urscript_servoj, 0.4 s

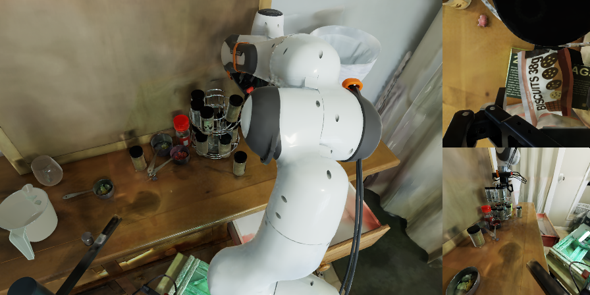R joints 8 21 20 -101 -6 119 66, 575 277 147, -3 2 -100, 59 81 0, 87. Camera -186 25 898, 56 28 -78, 46 -89 2
servoj([0.1324, 0.3630, 0.3443, -1.7628, -0.1089, 2.0720, 1.1501])
rq_move(1)

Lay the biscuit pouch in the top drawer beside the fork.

servoj([0.1409, 0.3744, 0.3491, -1.7768, -0.1155, 2.0999, 1.1653])
